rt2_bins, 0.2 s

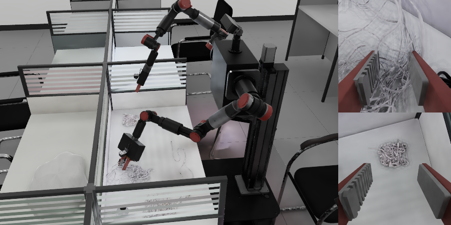R 495 -216 246, 40 -10 -91, -26 -97 -1, 46. L 602 227 39, 45 31 -84, 56 -83 0, 28. Camera 500 1558 1275, -9 -82 -56, -99 11 0

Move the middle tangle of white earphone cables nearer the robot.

0 128 128 128 128 128 128 86 123 124 140 128 128 128 190
